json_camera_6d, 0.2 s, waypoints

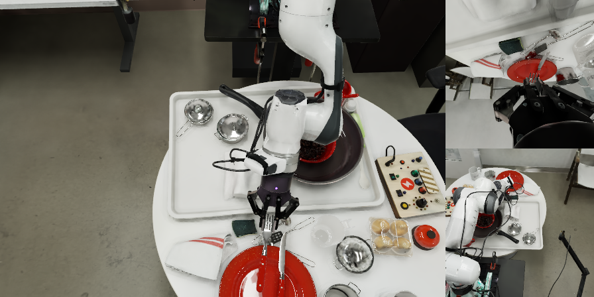R 117 199 856, -10 93 36, 99 14 -9, 23. Camera 980, -1 -46 -89
{"arm": {"position": [0.117, 0.199, 0.856], "rotation": [0.136, -0.344, 0.929, 0.985, 0.144, -0.091], "gripper": 0.023}}

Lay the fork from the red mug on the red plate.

{"arm": {"position": [0.116, 0.220, 0.872], "rotation": [0.136, -0.346, 0.928, 0.986, 0.143, -0.090], "gripper": 0.000}}
